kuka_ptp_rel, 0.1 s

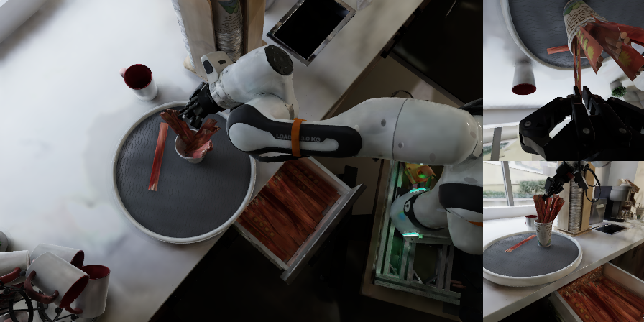R joints 12 13 -17 -105 42 153 -36, 757 -31 244, 63 20 -75, -7 98 21, 9. Camera 524 262 1131, 6 -23 -97, -97 -26 0

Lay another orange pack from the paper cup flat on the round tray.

PTP_REL {A1 -0.18, A2 -0.07, A3 0.19, A4 -0.08, A5 0.03, A6 0.08, A7 -0.09}
GRIP(0.0)
